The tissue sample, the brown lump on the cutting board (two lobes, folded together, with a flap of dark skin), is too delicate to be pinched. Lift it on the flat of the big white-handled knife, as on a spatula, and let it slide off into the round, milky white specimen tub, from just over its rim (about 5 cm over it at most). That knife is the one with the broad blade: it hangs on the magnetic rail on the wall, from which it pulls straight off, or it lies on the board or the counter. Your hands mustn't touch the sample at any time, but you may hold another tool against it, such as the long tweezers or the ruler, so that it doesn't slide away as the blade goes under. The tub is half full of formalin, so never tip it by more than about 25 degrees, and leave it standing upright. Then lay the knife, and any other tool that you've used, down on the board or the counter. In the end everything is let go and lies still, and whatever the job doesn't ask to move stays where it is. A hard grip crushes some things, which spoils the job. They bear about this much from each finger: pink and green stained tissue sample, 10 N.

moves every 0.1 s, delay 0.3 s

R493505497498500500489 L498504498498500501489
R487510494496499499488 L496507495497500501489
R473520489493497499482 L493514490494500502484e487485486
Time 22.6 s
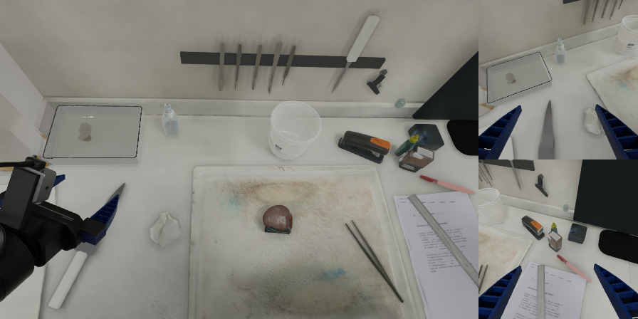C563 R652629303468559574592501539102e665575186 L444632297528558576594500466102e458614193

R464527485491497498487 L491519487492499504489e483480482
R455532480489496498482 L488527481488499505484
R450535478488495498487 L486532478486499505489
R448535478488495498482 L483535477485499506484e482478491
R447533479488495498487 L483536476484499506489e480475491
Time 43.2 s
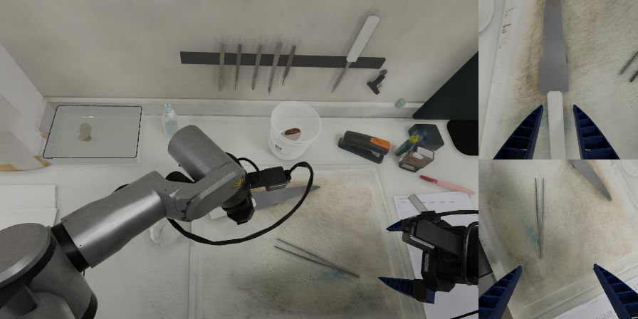C563 R588656273461591516538500592101e671571234 L519675305533594509527500404042e451593253

L466474492500500500522
L473484493500499501531
L481489497501499501521
L491496498500500500511
L496499500
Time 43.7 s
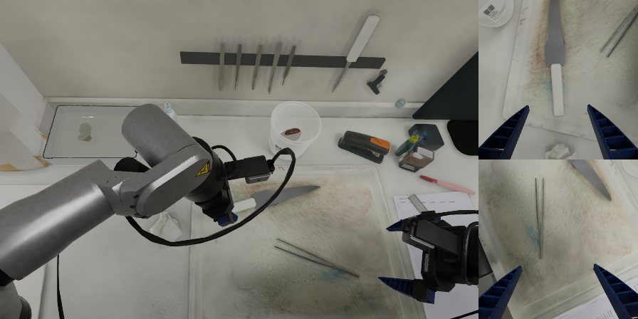C563 R588656273461591516538500592101e671571234 L506658302533594509526500404086e441581248

hold
hold
hold
hold
hold
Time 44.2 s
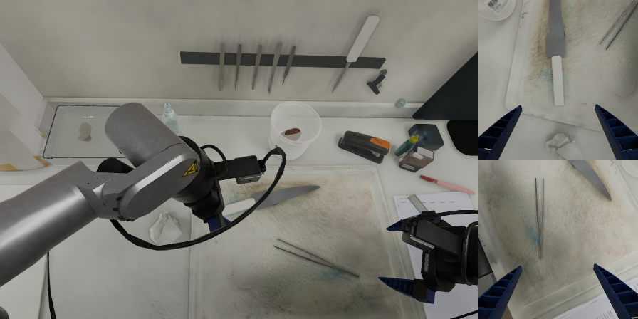C563 R588656273461591516538500592101e671571234 L502656301533594509526500404101e438579246

hold
hold
hold
hold
hold
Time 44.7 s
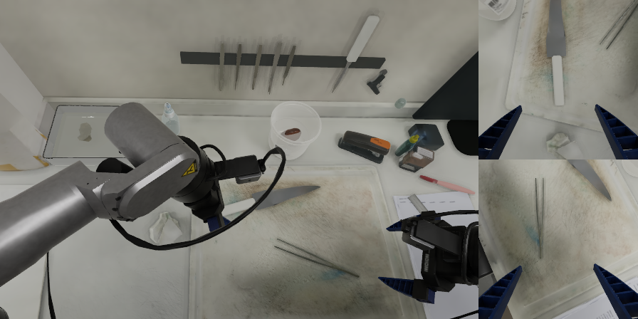C563 R588656273461591516538500592101e671571234 L502656301533594509527500404101e438579246

hold
hold
hold
hold
hold
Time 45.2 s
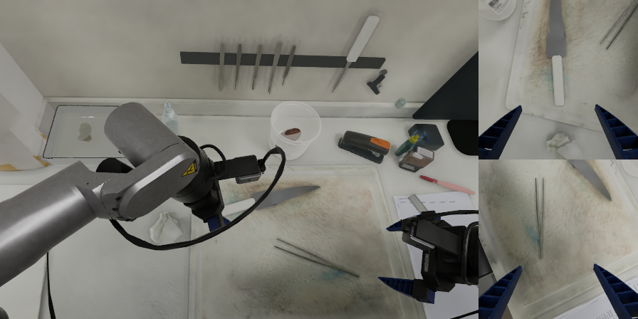C563 R588656273461591516538500592101e671571234 L502656301533594509527500404101e438579246

done
